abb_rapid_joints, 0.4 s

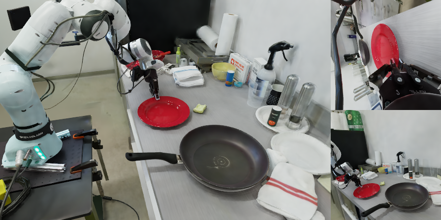R joints 17 47 23 -94 -58 90 61, 544 181 24, 6 -80 -60, -5 60 -80, 13. Camera 324 -765 623, 22 79 -57, 96 -27 0
MoveAbsJ [16.7,46.6,23.4,-94.1,-58.1,90.4,61.3], vmax, fine, tool0;
g_MoveTo 13.2;

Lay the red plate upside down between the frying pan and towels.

MoveAbsJ [14.8,39.2,25.2,-98.2,-56.2,89.7,58.7], vmax, fine, tool0;
g_MoveTo 0.2;
